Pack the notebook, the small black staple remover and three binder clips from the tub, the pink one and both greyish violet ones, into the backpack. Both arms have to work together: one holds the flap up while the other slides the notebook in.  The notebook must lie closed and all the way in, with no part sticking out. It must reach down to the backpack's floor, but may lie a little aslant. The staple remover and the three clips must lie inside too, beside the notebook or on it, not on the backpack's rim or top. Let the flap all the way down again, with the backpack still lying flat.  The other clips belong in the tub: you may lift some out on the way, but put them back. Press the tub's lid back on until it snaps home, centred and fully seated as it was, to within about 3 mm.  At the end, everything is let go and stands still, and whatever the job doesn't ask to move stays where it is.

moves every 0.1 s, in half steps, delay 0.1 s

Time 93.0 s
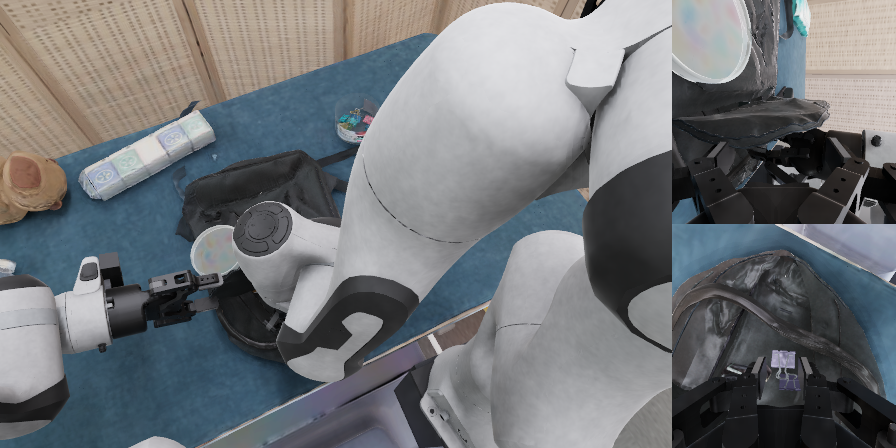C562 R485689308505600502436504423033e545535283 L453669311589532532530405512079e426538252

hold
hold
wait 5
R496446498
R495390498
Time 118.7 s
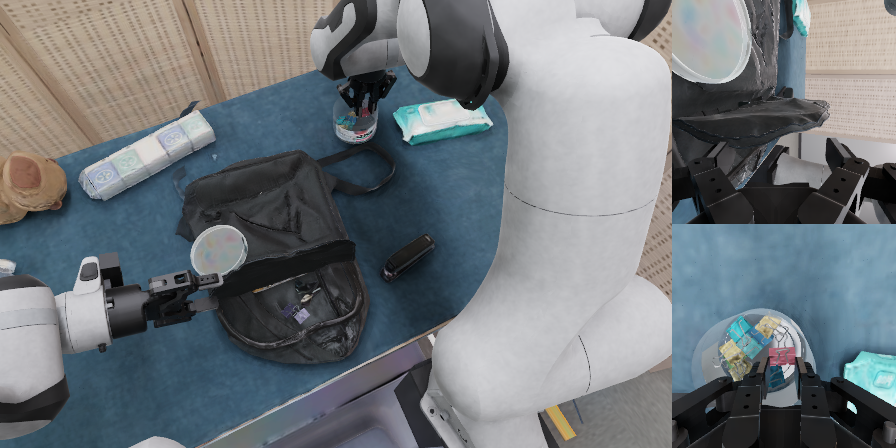C562 R518689425500600500594500534022e542558332 L453669311589532532530405512079e426538252

R509500504
R504502502
R495476498
R489448495
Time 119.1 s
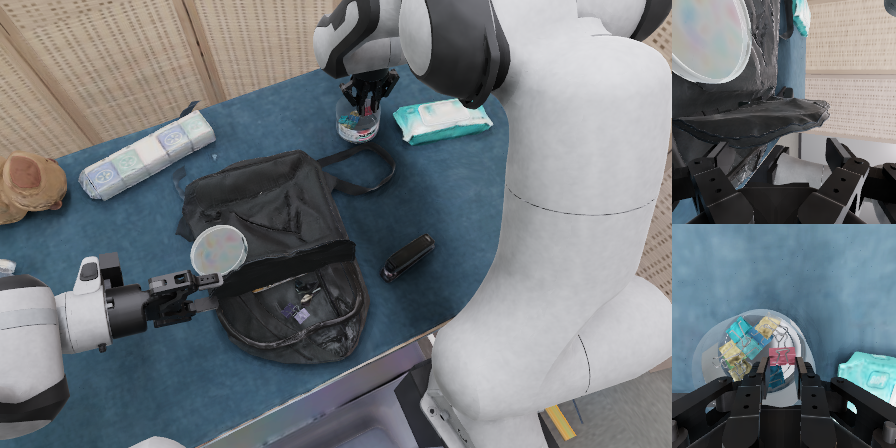C562 R519688426500600500594500534022e542557331 L453669311589532532530405512079e426538252

R486428492
R489430491
R494460493
R498474495
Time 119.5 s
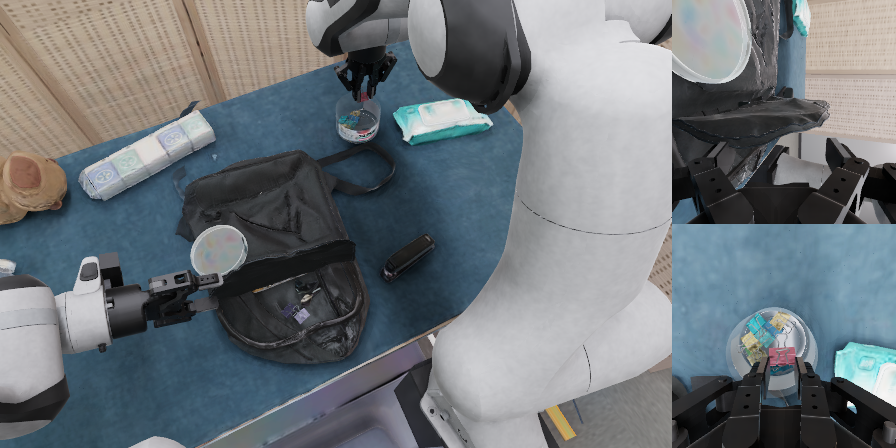C562 R517676425499600500594501534022e543553327 L453669311589532532530405512079e426538252

R499490497
R499494497
hold
hold
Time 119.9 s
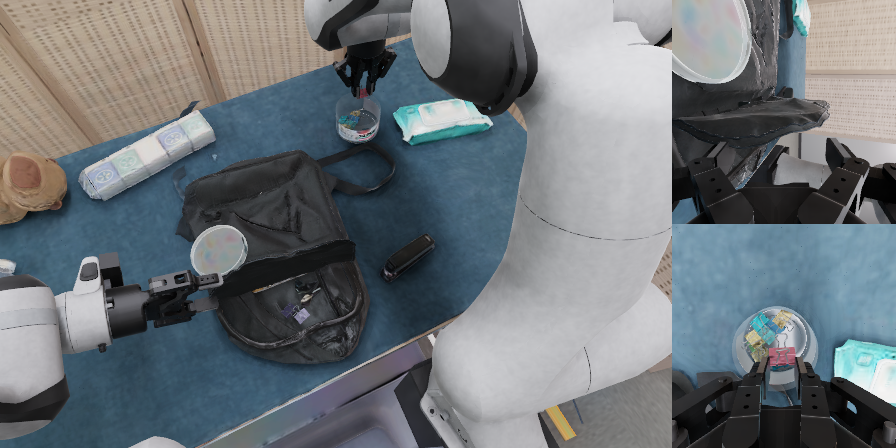C562 R516673425499600499594501534022e543551323 L453669311589532532530405512079e426538252

hold
R498492466503522499490
R495482434503544499490
R491474413505550498490
R492476417507550499490
R495482425507550499490
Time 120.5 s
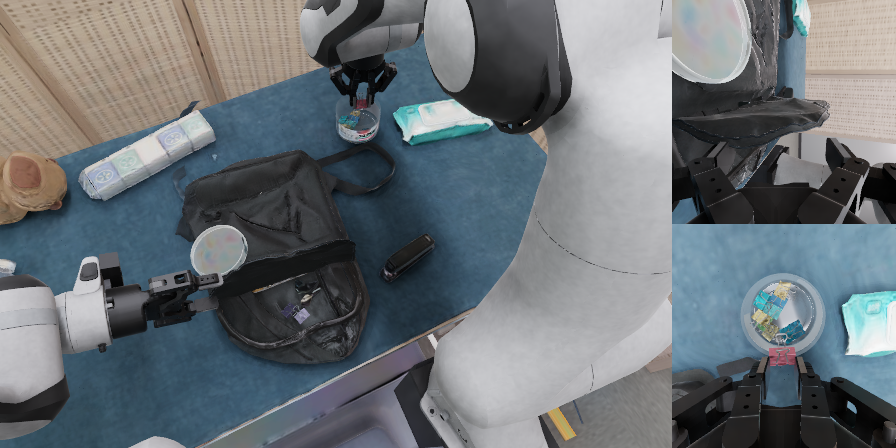C562 R514669410500600502600500499022e544544313 L453669311589532532530405512079e426538252

R494482422506550501490
R492478422504550500490
R494476421504550500490
R494480422504550500490
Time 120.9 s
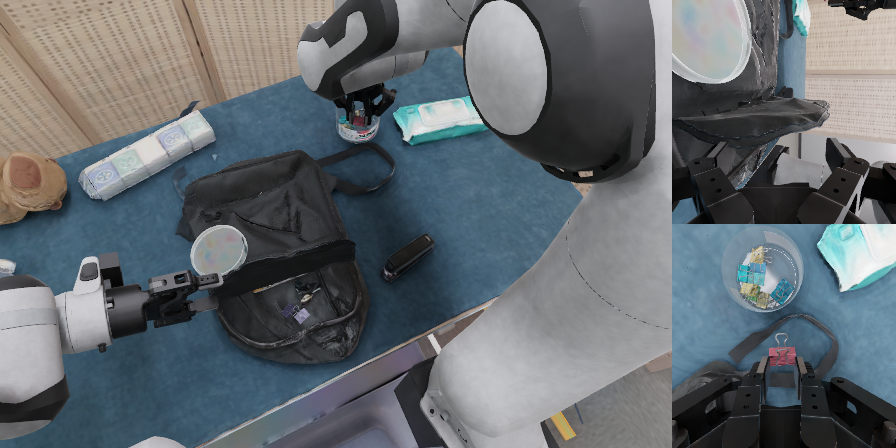C562 R512665394501600504592500461022e548538299 L453669311589532532530405512079e426538252

R494478422507550499490
R494478422507550499490
R493478420506550501490
R494480421504550500490
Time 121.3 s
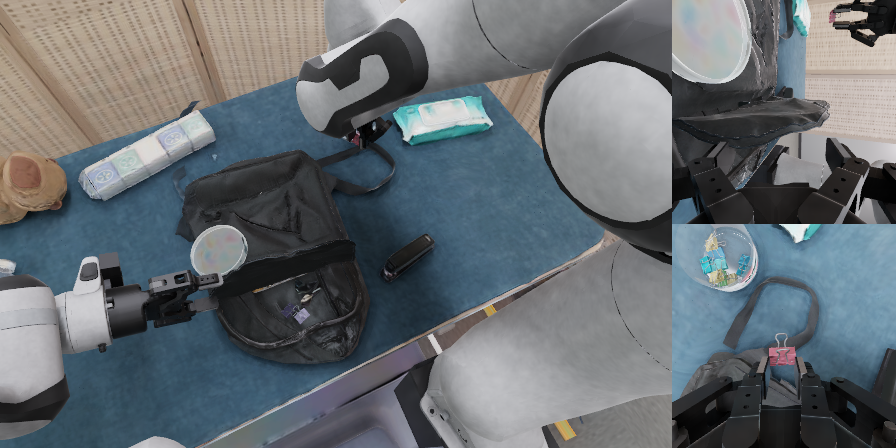C562 R511661378503600508571503430022e553535285 L453669311589532532530405512079e426538252

R494480422504550500490
R491478423505550498490
R494478422504550500490
R492482422504550500490
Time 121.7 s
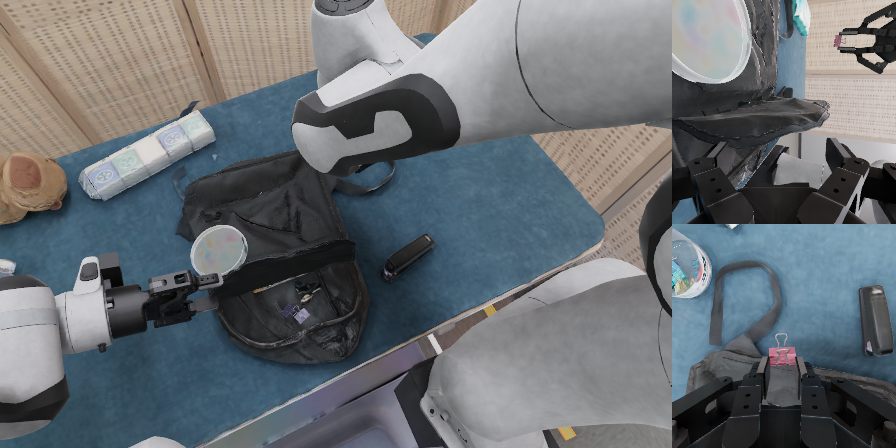C562 R509656362507599508540505408022e559535271 L453669311589532532530405512079e426538252

R488484424504552500490
R484488425504552500490
R482488428504550500490
R474490418504550500490
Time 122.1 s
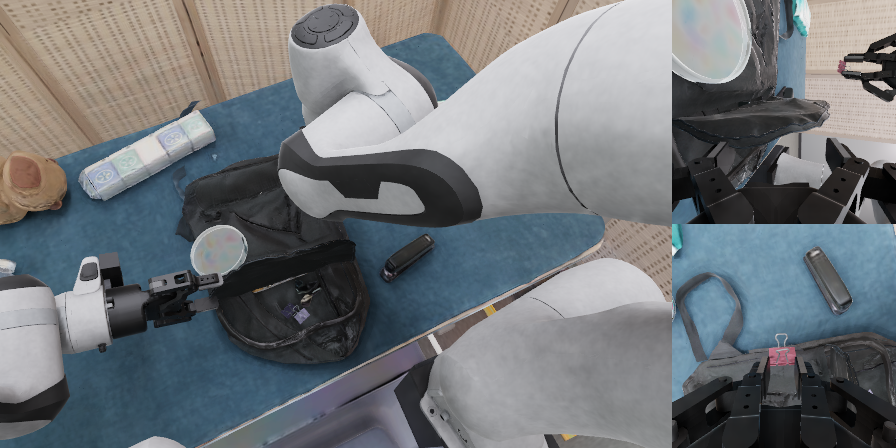C562 R506653347510599508502508400022e563537257 L453669311589532532530405512079e426538252

R464494405504550500490
R452498397504550500490
R451504401504550500490
R447512408504550500490
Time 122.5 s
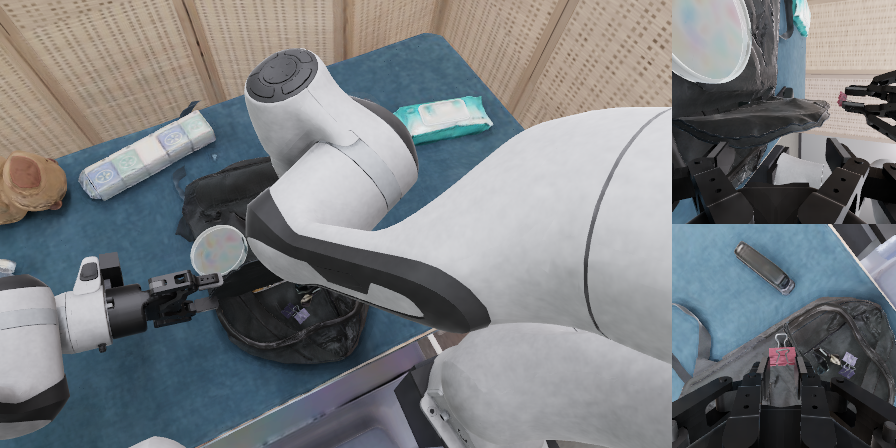C562 R497653327513599507465511407022e566540247 L453669311589532532530405512079e426538252

R446516412504550500490
R458540428504542502490
R468562444502532501490
R493594477502516501490
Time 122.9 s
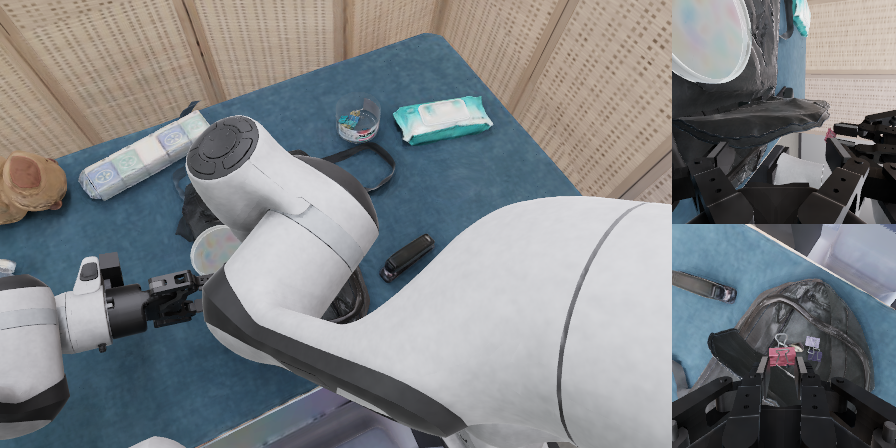C562 R489660312515599505438513422022e562540247 L453669311589532532530405512079e426538252

R506608496
R516614509
R515614511
R507582508
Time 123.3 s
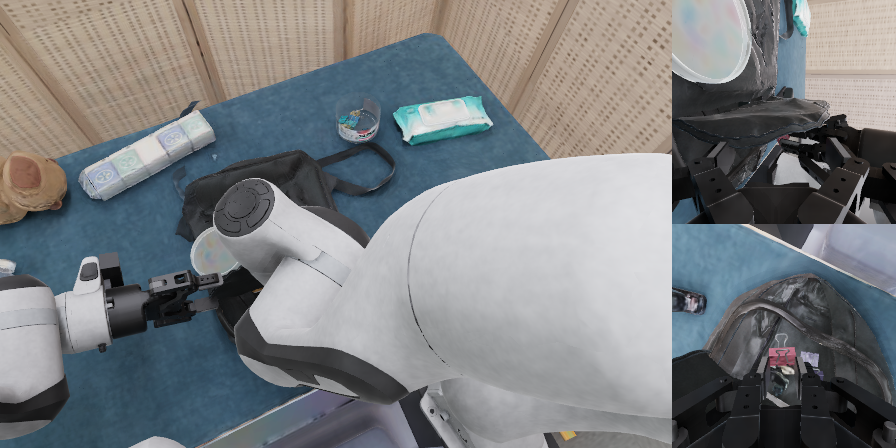C562 R491683311515599505437514423022e550536261 L453669311589532532530405512079e426538252

R504554506
R502518505
R499506502
R497498501500500500514
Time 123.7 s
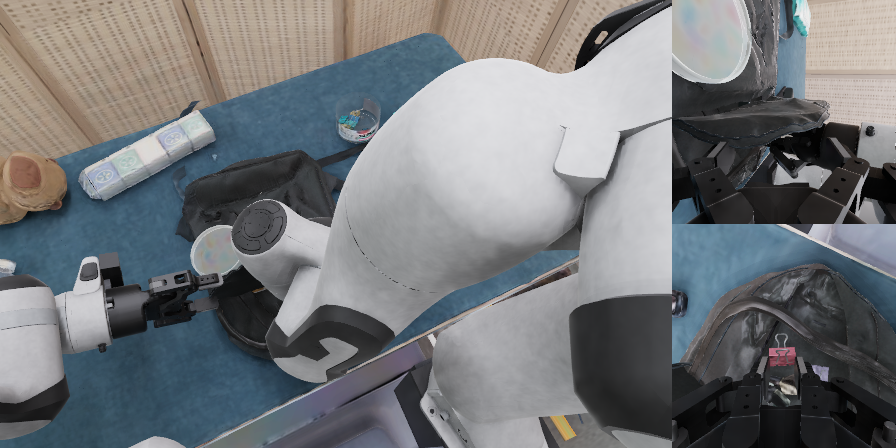C562 R492690312515599506437514423022e542536273 L453669311589532532530405512079e426538252

R500498500500500500511
R500500500500500500511
hold
hold
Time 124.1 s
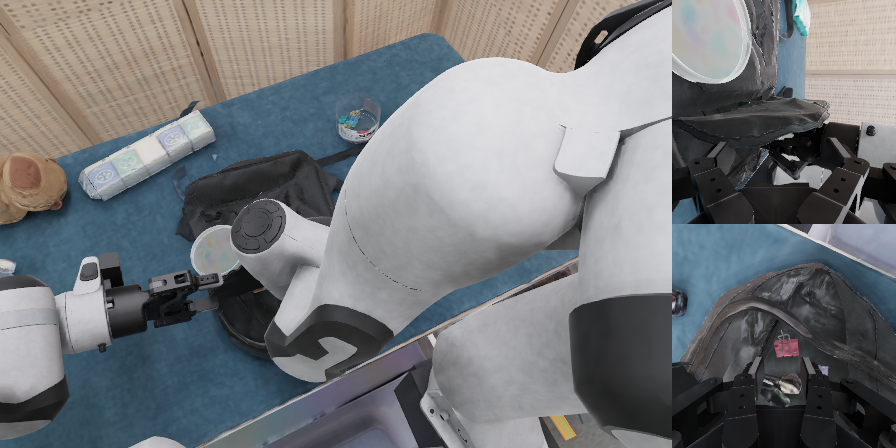C562 R492690312515599505437514423033e542536272 L453669311589532532530405512079e426538252

hold
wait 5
R495456498
R487414494
R479384488
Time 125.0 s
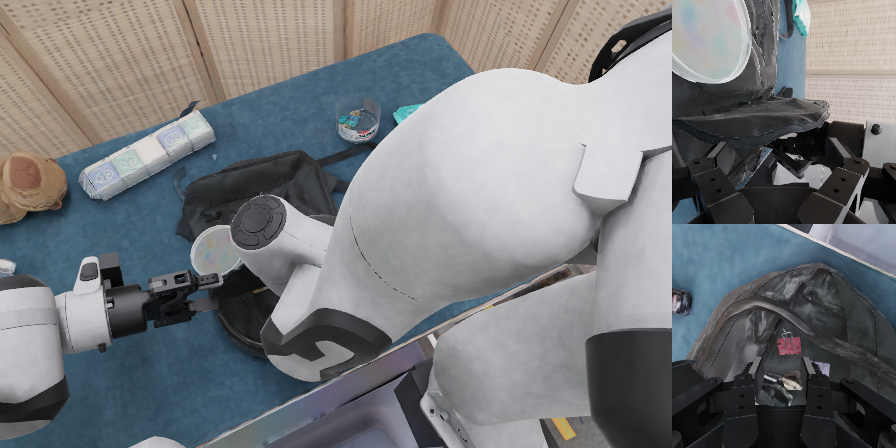C562 R490682313514599506437514424033e547537264 L453669311589532532530405512079e426538252

R482392485
R492414499
R490422498
R492444490
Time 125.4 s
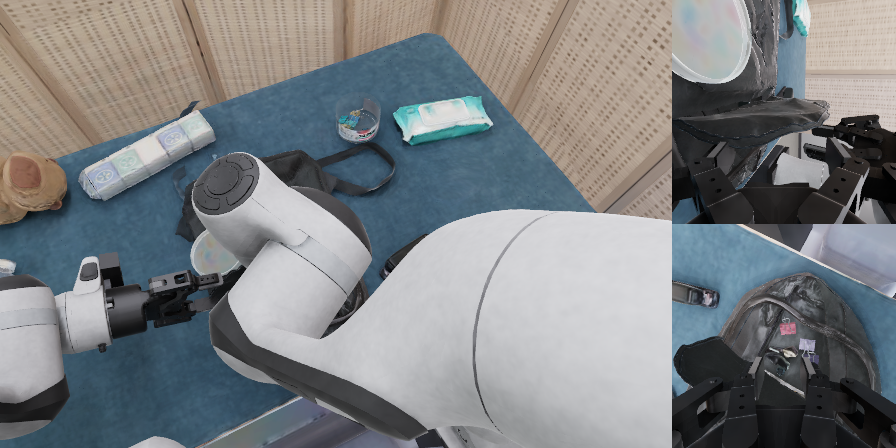C562 R487662311515599506437514424033e560540246 L453669311589532532530405512079e426538252

R495464491
R499486497
R500496500
hold
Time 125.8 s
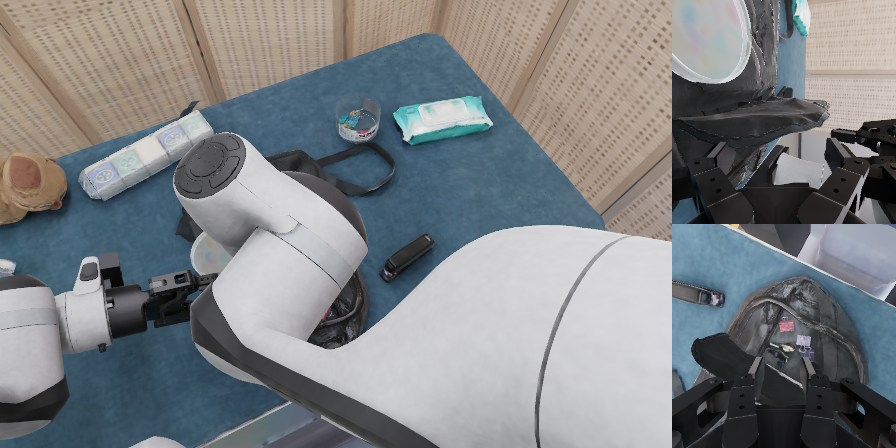C562 R487657311515599506437514424033e564542242 L453669311589532532530405512079e426538252

hold
R528490546497480501500
R557480592496458500500
R577478625496452500500 L510512478
R571482620496454500500 L520522456500498500500
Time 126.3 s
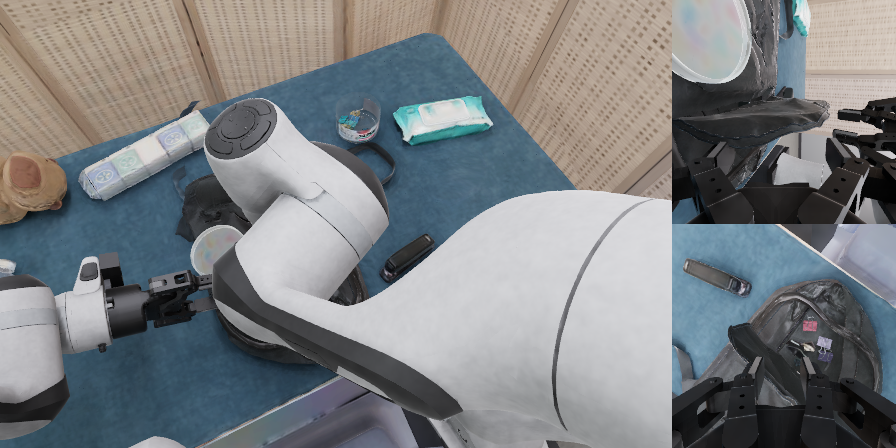C562 R497654326513599507457512410033e563541245 L454669311589532532530405512079e425539253

R552488612496454500500 L514542449499498502485
R547494614494452499500 L499550460502498501485
R529500595495450498495 L484554477502500501471
R519502575496448500495 L481556478500500500481
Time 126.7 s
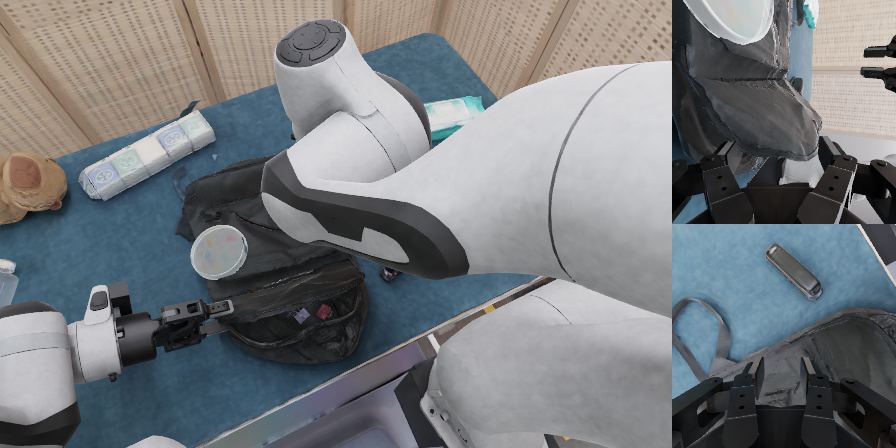C562 R507653348511599508492509401032e560537254 L455678302588532533530405512064e421541258

R509504561496448500494 L482548485500500500473
R512504565496450500500 L486542492501500498480
R511510573496450500495 L473526492500502500488
R508510574496448500500 L460514491
